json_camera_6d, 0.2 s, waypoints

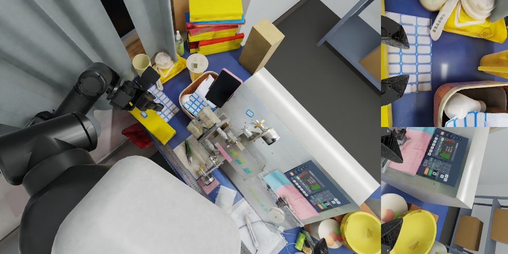R 462 365 567, 37 -57 73, 90 43 -13, 92. L -150 -115 833, 30 -6 95, 68 71 -18, 46. Camera 857, 0 -23 -97
{"right": {"position": [0.462, 0.365, 0.567], "rotation": [0.240, -0.704, -0.669, 0.896, 0.426, -0.126], "gripper": 0.092}, "left": {"position": [-0.150, -0.115, 0.833], "rotation": [0.664, -0.704, -0.252, 0.684, 0.708, -0.176], "gripper": 0.046}}

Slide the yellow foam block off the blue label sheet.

{"right": {"position": [0.462, 0.365, 0.567], "rotation": [0.240, -0.704, -0.669, 0.896, 0.426, -0.126], "gripper": 0.092}, "left": {"position": [-0.152, -0.113, 0.850], "rotation": [0.664, -0.722, -0.196, 0.703, 0.692, -0.166], "gripper": 0.045}}
